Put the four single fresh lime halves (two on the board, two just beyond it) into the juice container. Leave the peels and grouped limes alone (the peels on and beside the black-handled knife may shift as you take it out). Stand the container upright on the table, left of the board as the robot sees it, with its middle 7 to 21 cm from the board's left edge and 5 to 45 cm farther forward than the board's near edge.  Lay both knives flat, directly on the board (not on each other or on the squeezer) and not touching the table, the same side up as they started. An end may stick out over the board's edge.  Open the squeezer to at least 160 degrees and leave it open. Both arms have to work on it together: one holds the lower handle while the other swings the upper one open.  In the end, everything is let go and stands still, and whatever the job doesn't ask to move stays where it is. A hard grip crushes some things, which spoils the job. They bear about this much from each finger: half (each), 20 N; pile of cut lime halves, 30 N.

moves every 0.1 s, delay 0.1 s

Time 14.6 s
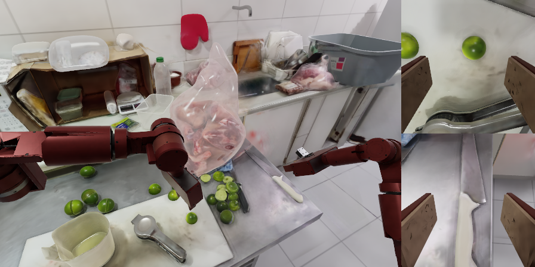C536 R586633378471577557588500547049e611620280 L489632341511599509564500423054e417550305 E500536

hold
hold
hold
hold
E627610
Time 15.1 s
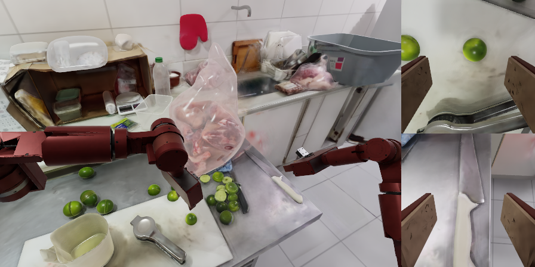C536 R585633378470577556588500547049e611620279 L489632340511599509564500423054e417550305 E506541

E627610
E581565
E521516
hold
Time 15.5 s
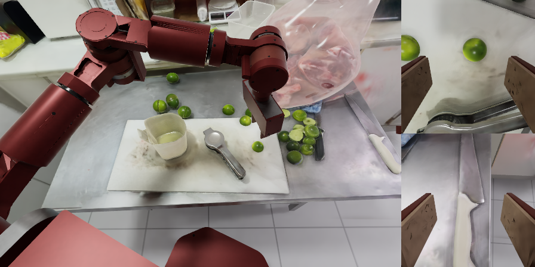C556 R640628331496577564600500507049e624614231 L537627337514599504527500404054e457545334 E525558

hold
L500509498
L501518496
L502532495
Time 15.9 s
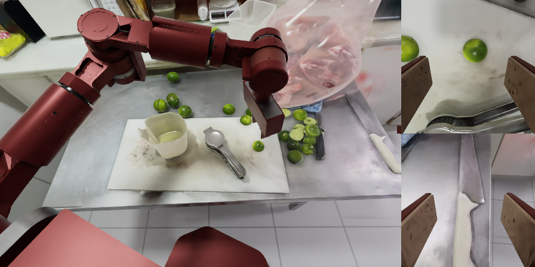C557 R641628331496577564600500506049e624614231 L538631336514599504526500404054e458547333 E525558

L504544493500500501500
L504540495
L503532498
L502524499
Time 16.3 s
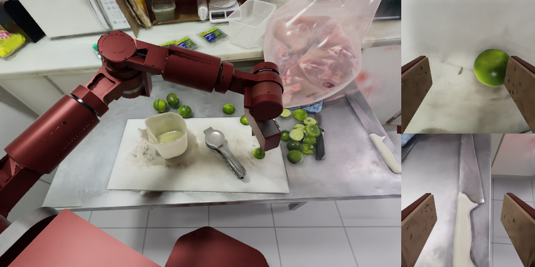C557 R641628331496577564600500506049e624614231 L539647335513599504527500404054e461555332 E525558

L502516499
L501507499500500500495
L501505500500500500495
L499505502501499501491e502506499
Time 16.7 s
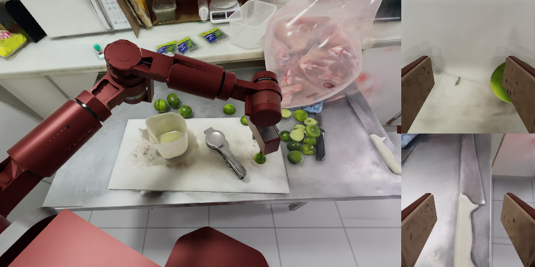C556 R641627331496577564600500506049e624614231 L541649334514599504525500403049e462557331 E525558

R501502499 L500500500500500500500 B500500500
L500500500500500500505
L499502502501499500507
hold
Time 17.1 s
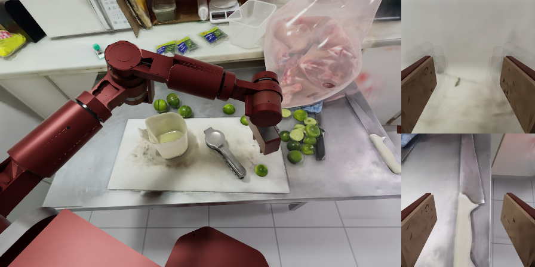C556 R641628331496577564600500506049e624614231 L540649334514599505526501404049e462558331 E525558

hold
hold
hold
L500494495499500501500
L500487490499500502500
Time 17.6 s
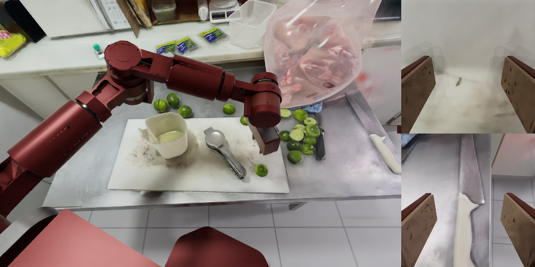C556 R641628331496577564600500506049e624614231 L540648334513599505527501404049e462556331 E525558

L500477480499500504505
L499469472498501505505
L500473465498501506500
L499480461498500507500
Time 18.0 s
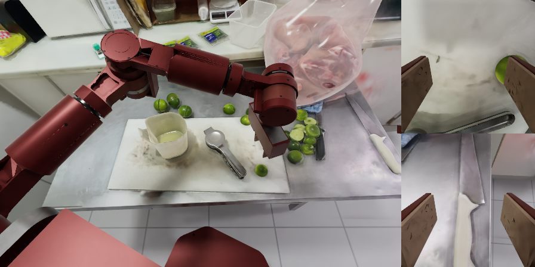C556 R641628331496577564600500506049e624614231 L539637323506600502526501404053e465551328 E525558

L500491469498500505500
L500499480499500503500
L500501490
L500501497
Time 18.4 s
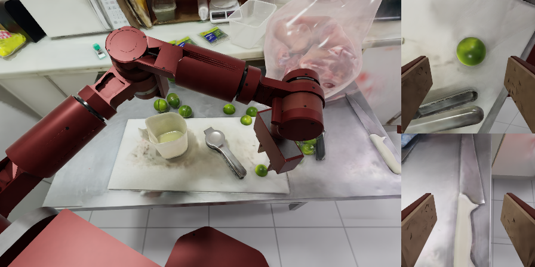C557 R641628331496577564600500506049e624614231 L539635312501600500526500403053e470548324 E525558

hold
hold
L500510500
L499519500
L498530499
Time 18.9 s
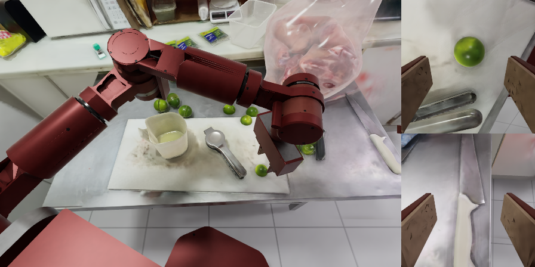C557 R641628331496577564600500506049e624614231 L539639312500600500526500403053e470551323 E525558

L499537499
L499529499
L499519499
L500509499499501501495
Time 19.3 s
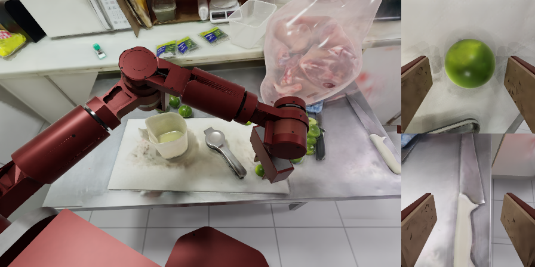C556 R641628331496577564600500506049e624614231 L539650312500600500526500404053e471557323 E525558

L500502499499501501495
L500501499500500500491
L500501500500500500491
L500500500500500500491
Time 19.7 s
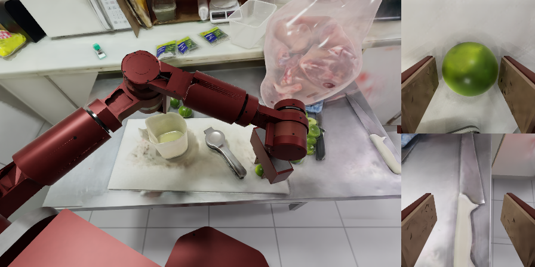C556 R641628331496577564600500506049e624614231 L539651312500600500526500403041e471558322 E525558

L500500500500500500491
L500501500500500500491
L500501500500500500491
L500500500500500500491
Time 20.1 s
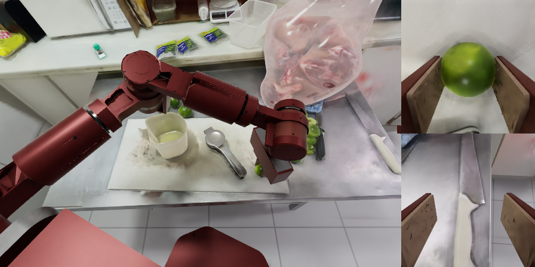C556 R641628331496577564600500506049e624614231 L539651312500600500526500403034e471558322 E525558

L500500500500500500495
L501501500500500500495
L500491500500500500495
L500481500500500500506
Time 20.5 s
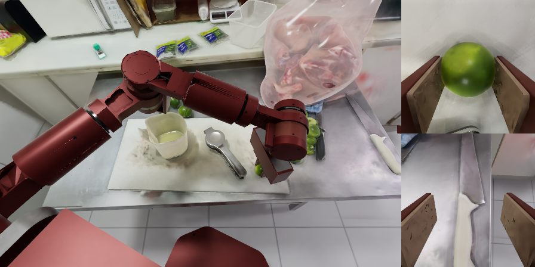C556 R641628331496577564600500506049e624614231 L539650312500600500526500403034e471556323 E525558

L498464501
L494451502e489475510
L478451510e475474521
L463454516
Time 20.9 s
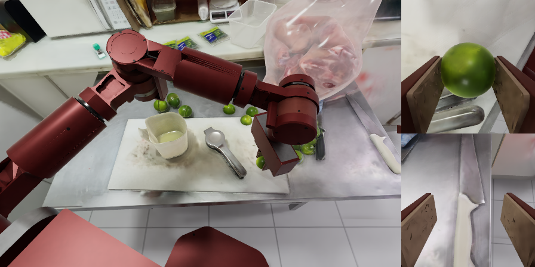C557 R641628331496577564600500506049e624614231 L534632313500600500525500403034e464547328 E525558

L448463524
L437473527500499500500
L433476530
L432479528
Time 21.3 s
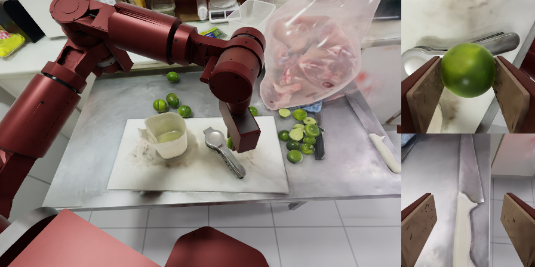C557 R641628331496577564600500506049e624614231 L508619324499600500526500403034e440539340 E525558

L431486528500498500500
L430492530
L438497527
L445500523
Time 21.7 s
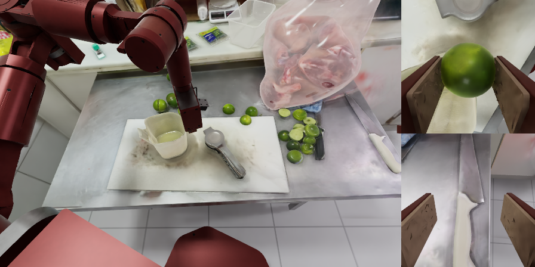C557 R641628331496577564600500506049e624614231 L479614336499600500527500404034e412538346 E525558

L461500516
L475500510
L489500505
L498500502
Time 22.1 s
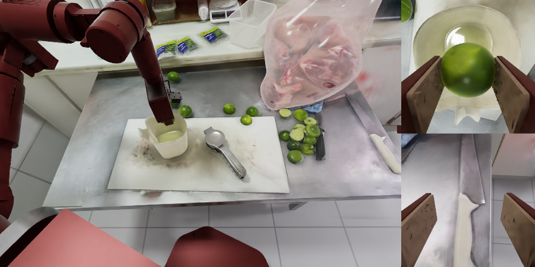C557 R641628331496577564600500506049e624614231 L467614341499600500528500404034e398540346 E525558

hold
hold
L497508499
L494515497
L491529496500500499500
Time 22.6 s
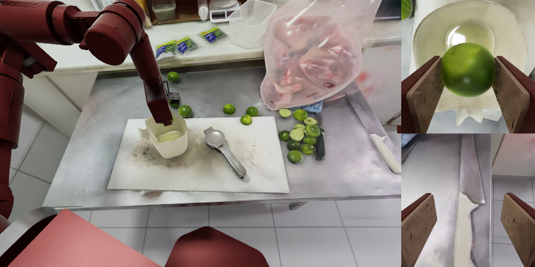C557 R641628331496577564600500506049e624614231 L466617340500600500527501404034e396543346 E525558

L489542496
L493544497
L498542500e499535501
L499531500e500530500
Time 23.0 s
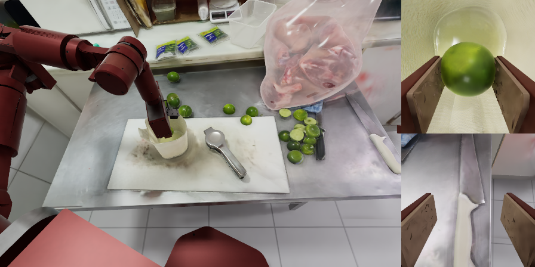C557 R641628331496577564600500506049e624614231 L464635339501600501527501404034e393552346 E525558

L499522499
L500511499
L500503500
hold
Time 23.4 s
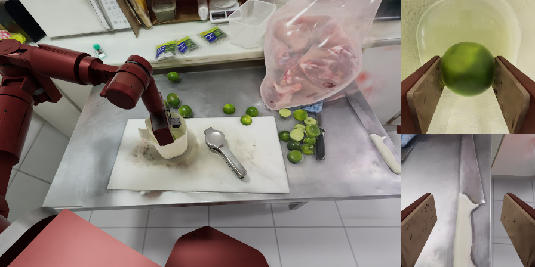C557 R641628331496577564600500506049e624614231 L463640339500600500527500404034e393559346 E525558

hold
hold
L500500500500500500514
L500500500500500500510
hold
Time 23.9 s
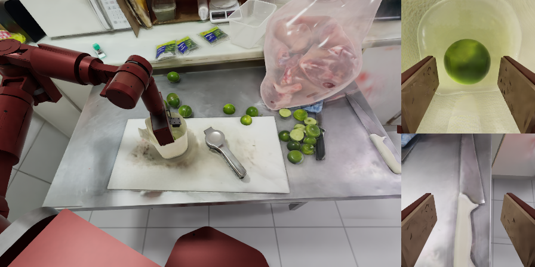C557 R641628331496577564600500506049e624614231 L463640339500600500527500404045e393559346 E525558

hold
hold
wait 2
L500491500
L500483500
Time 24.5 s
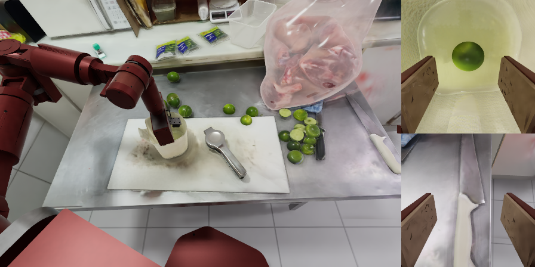C557 R641628331496577564600500506049e624614231 L463639339500600500527500404044e393557346 E525558

L501467500
L500453500
L508454503501499499500e505482501
L516459505501498498500e512486502
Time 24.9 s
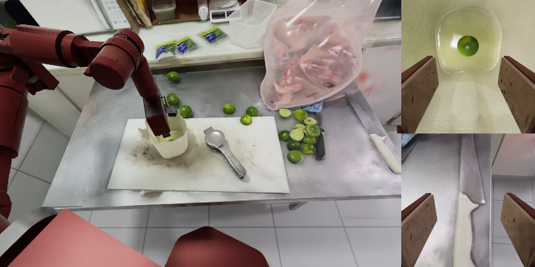C557 R641628331496577564600500506049e624614231 L465622340501600501528501404044e395550346 E525558

L531474509501497496500
L543489514502496496500
L555501518502494495513
L563509519503494494513
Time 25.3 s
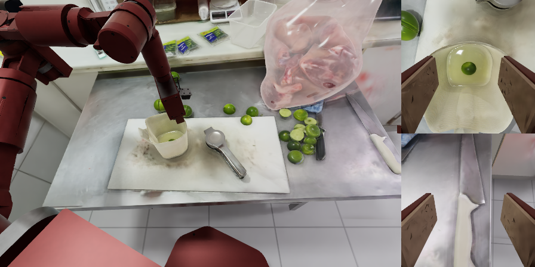C557 R641628331496577564600500506049e624614231 L482615346507600504535501406054e406547347 E525558

L563518519503494494500
L563524519502494494500
L562526519502494494500
L562528518503495494500
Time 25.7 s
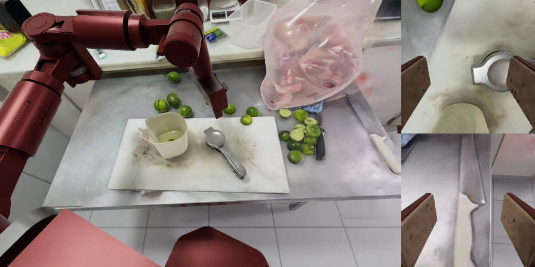C557 R641628331496577564600500506049e624614231 L510624355516598509544501410057e426551346 E525558

L554525515502495495500
L545521513502495496500
L532515509502497497500
L520510505
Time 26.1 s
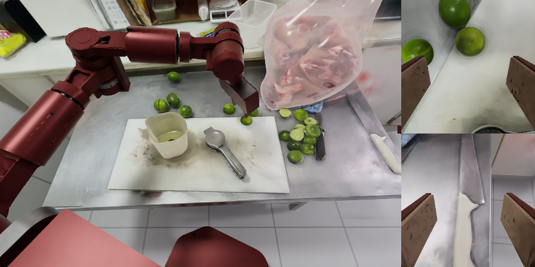C557 R641628331496577564600500506049e624614231 L530633360522597513550500413057e442556342 E525558

L510505502
L502502500
hold
hold
